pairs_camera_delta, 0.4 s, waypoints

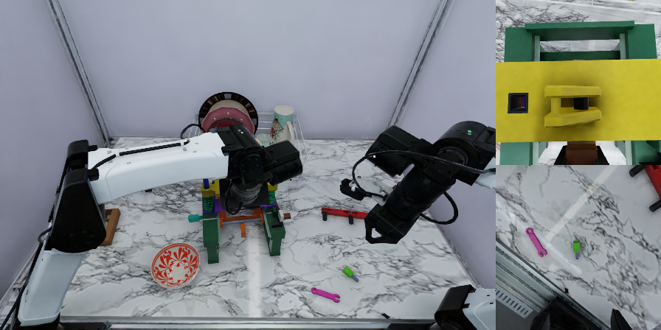R 267 138 558, -14 67 73, 73 -43 53, 47. L -14 86 647, -8 35 93, 99 -8 11, 20. Camera 652, 2 -77 -64

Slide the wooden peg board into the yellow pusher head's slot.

R: position x=+0 y=+0 z=+0 rotation rx=-0.2 ry=+0.0 rz=+0.0 grip=-8 | L: position x=+0 y=+0 z=+0 rotation rx=+0.2 ry=+0.2 rz=+0.3 grip=+13
